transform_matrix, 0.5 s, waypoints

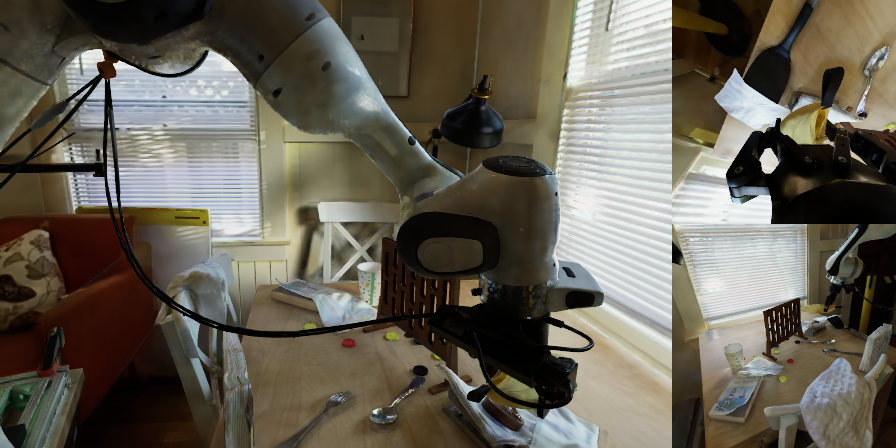R 701 -169 131, 26 10 -96, -25 97 4, 73. Camera 268 -519 494, 39 89 -23, 92 -39 1
matrix: -0.934 -0.246 0.257 0.701 -0.228 0.969 0.100 -0.169 -0.274 0.035 -0.961 0.131; gripper: 0.073

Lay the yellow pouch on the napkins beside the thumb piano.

matrix: -0.968 0.065 0.241 0.797 0.065 0.998 -0.012 -0.196 -0.241 0.004 -0.970 0.105; gripper: 0.033
